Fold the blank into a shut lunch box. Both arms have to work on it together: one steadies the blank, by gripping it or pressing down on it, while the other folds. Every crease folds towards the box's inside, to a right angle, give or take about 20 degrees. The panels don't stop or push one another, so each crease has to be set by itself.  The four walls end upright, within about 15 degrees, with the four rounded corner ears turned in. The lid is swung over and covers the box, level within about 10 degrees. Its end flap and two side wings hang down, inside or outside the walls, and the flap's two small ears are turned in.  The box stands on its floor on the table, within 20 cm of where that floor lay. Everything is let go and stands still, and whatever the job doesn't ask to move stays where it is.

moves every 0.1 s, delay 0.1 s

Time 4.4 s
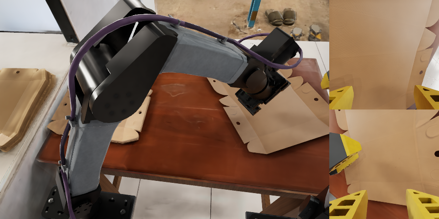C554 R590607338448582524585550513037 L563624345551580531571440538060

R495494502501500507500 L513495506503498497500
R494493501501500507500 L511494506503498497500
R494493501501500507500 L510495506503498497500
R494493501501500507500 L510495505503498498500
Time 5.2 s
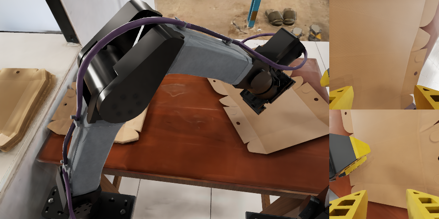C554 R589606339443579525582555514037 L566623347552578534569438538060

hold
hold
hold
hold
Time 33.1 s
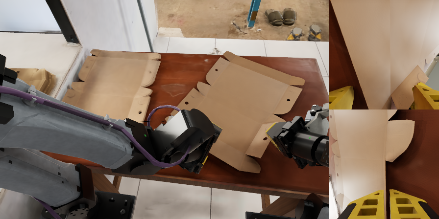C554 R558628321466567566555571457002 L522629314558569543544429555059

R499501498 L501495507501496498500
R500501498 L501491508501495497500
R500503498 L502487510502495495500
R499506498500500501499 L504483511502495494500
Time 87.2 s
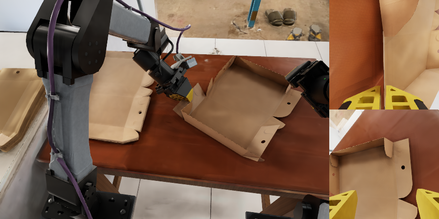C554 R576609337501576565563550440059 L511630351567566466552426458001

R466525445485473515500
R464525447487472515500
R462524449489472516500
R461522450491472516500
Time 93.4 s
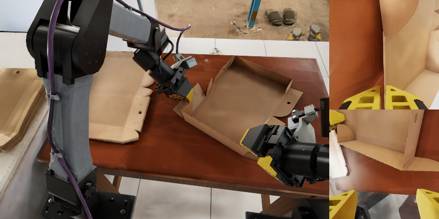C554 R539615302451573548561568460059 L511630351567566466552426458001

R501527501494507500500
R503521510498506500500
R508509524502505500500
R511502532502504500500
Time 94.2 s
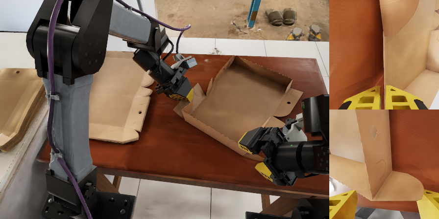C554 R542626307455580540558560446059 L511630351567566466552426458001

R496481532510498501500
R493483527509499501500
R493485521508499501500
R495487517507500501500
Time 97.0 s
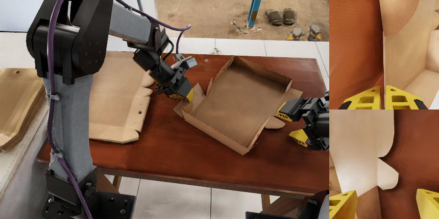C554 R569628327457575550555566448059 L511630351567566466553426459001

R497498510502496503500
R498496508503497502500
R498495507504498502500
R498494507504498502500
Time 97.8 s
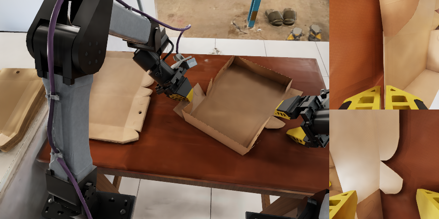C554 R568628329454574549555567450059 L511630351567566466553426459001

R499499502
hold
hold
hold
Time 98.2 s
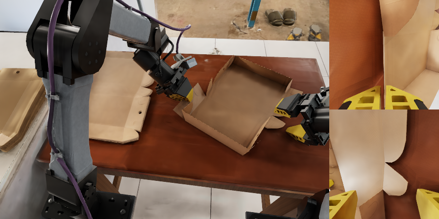C554 R568627330453573549555568452059 L511630351567566466553426459001

hold
R499501504499498500500
R497502507499496500500
R495502509499495500500
R493501508499495500500
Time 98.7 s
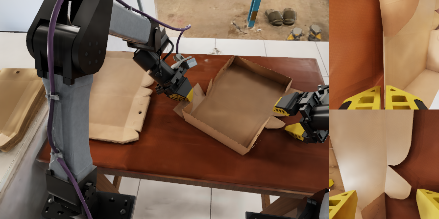C554 R567628332451573547557568453059 L511630351567566466553426459001

R492500506499495500500
R493499506500496500500
R494497504501497500500
R494495503501497499500
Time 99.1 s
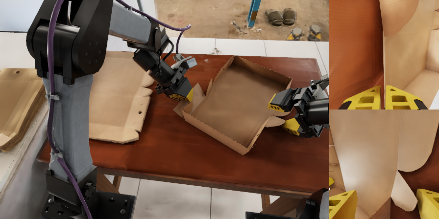C554 R565627334449573545559568457059 L511630351567566466553426459001

R494490504503497498500
R493486505505496497500
R492484506506496497500
R492482507506496497500
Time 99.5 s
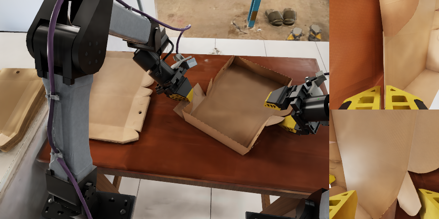C554 R562626335448573545562568461059 L511630351567566466553426459001

R493483508506496497500
R494486508505497498500
R496489506504498498500
R497490504503498499500
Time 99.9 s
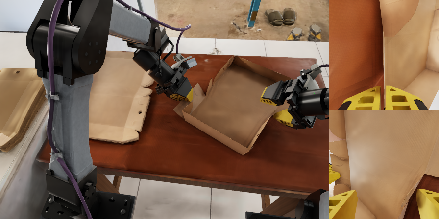C554 R560623338447572545565569467059 L511630351567566466553426459001

R499491503
R500492503
R500494501
R500495500
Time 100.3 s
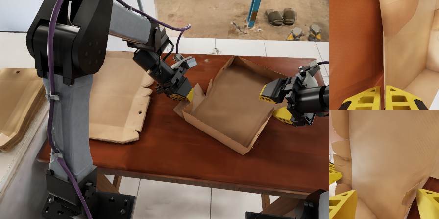C554 R560622339447571545565569468059 L511630351567566466553426459001

R515495496501506499500
R529495492501513499500
R534495490501515499500
R537498492499514500500
R534504494496512502500
R535506496495511503500
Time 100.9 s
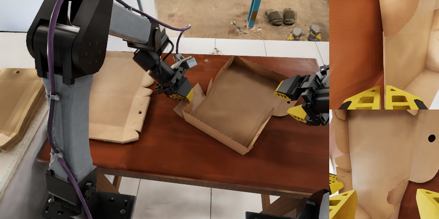C554 R571620339455571555561569461059 L511630351567566466553426459001

R535506499495510503500
R525504498496507502500
R514508502495503503500
R505511505494500504500
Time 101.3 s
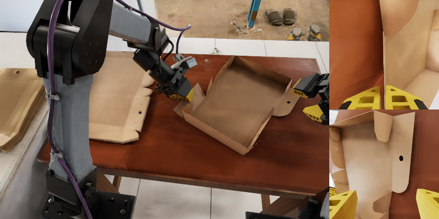C554 R580620340459571557558569456059 L511630351567566466553426459001

R503514507493499505500
R502513504493499504500
R497511501494499504500
R494510499494498504500
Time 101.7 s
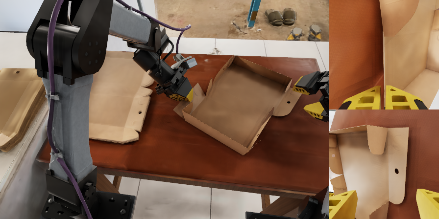C554 R583623344457572555557568455059 L511630351567566466553426459001

R492511498494498504500
R492511498494498504500
R492511498494498504500
R493509497495499503500
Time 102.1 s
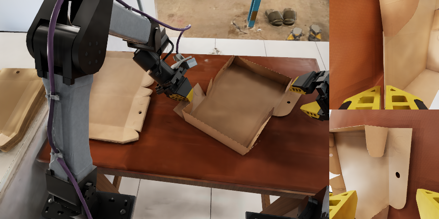C554 R581625346455573552557568455059 L511630351567566466553426459001

R495507496496499503500
R496506495496500503500
R497506494496500503500
R497505495496500502500
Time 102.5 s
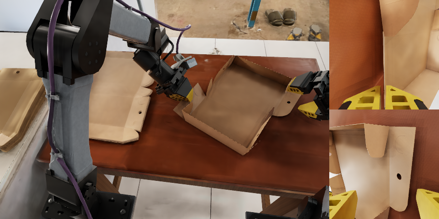C554 R580626346454573551557568455059 L511630351567566466553426459001

R497505495496500502500
R497504495496501502500
R498503496497501502500
R499502497
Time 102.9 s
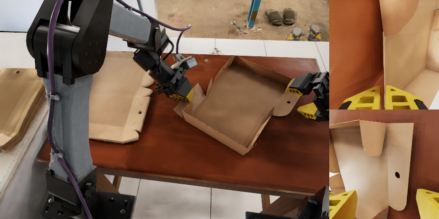C554 R580627345453573550556568453059 L511630351567566466553426459001

R499502498
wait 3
R497502501499499500500
R493503503499497500500
R490503505499496500500
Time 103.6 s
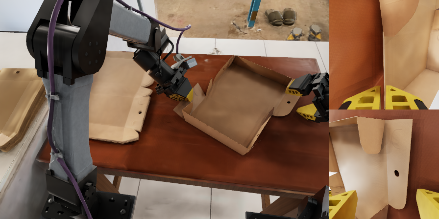C554 R579627345452573548556568453059 L511630351567566466553426459001

R490501507500496500500
R493498508501496499500
R494497508502497499500
R494494507502497499500
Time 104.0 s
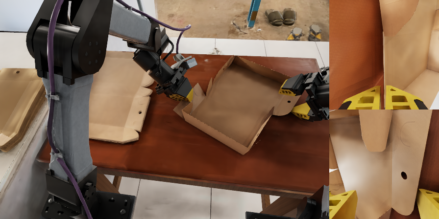C554 R576628346450573545558568455059 L511630351567566466553426459001

R494493507503497498500
R494490508504497498500
R494488508505497498500
R497490502498497495500
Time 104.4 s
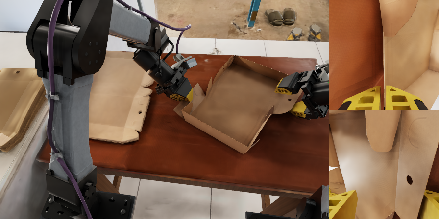C554 R573628347448573544560568457059 L511630351567566466553426459001

R499492496491497492500
R500492498485498489500
R500495499481498488500
R501499499478499487500
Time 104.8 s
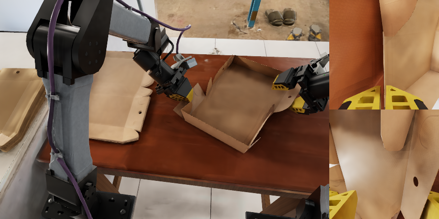C554 R571624349451580535566560455059 L511630351567566466553426459001

R502505496475500488500
R503509491473501488500
R504509489473501488500
R504508488473501487500
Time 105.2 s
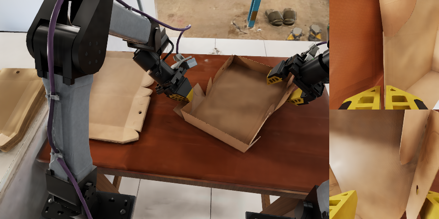C554 R570625351458589517572544446059 L511630351567566466553426459001

R504506488473501487500
R505506488473500487500
R506505488473500487500
R510507487476500488500
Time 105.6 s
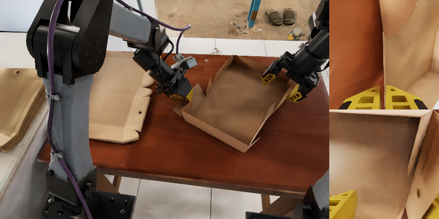C554 R570626352467594496576524440059 L511630351567566466553426459001

R513508486481500490500
R514507485484501491500
R515507485486500492500
R515506486487500493500
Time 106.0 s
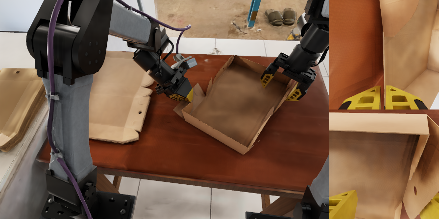C554 R571628352472595484577513438059 L511630351567566466553426459001

R514506487488500493500
R514506487488500493500
R513504487490500494500
R511502487491501494500
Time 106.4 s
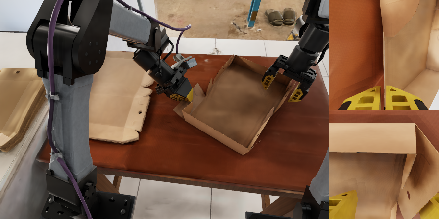C554 R573630352474594479578507438059 L511630351567566466553426459001

R510501487493501495500
R509500488493501495500
R509500489494501496500
R509500489494501496500
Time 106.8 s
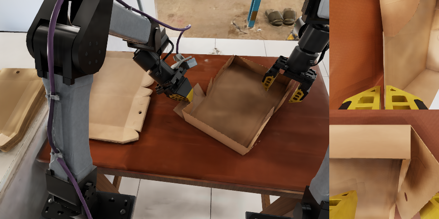C554 R573630351475594477578505438059 L511630351567566466553426459001

R507501491495500496500
R505501494496500497500
R503501496
R502500498
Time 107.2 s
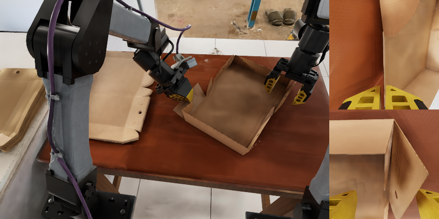C554 R575631349478594473578500438059 L511630351567566466553426459001

hold
hold
hold
hold
R501500501500500501460
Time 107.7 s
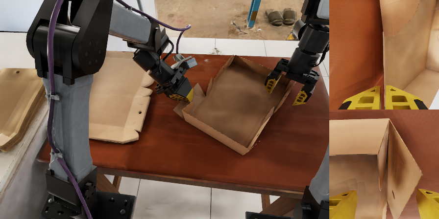C554 R575631349479594472578499438050 L511630351567566466553426459001

R502500501500500501460
R502500501500500501460
R501501501501500501480
R500501502501500501494
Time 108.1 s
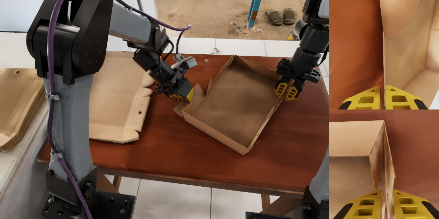C554 R576630349478594472578499438002 L511630351567566466553426459001

R500501502
R502497506507500495500
R504493509513499490500
R502487507519499486499 L500500501500499501499
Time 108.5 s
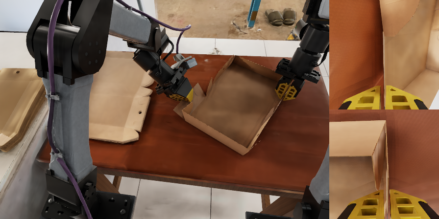C554 R576630349479594473578500438002 L511630351567566466553426459001

R503481506524500481499
R502478505526500478499
R501476504526500478499
R501476502526501478499 L500500501500498501499
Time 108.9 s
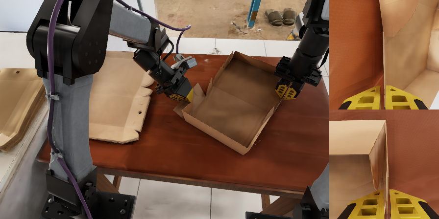C554 R575626348494600494579501438002 L511630351567566466553426459001

R500476501525501479499
R500476499525502479499 L500500501500497501499
R499474497525502479499 L500500501500497501499
R498474495526503479499 L500500501500496501499
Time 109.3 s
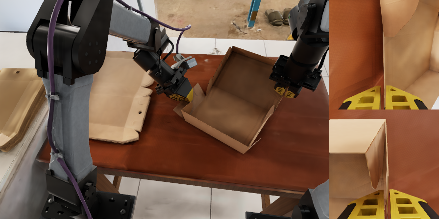C554 R573620346512598515580500440002 L511630351567566466553426459001

R497474492526503480499 L500500501500496501499
R496476490526503480499 L500500501500496501499
R496477489525504481499 L500500501500496501499
R495479487525504481499 L500500501500496501499
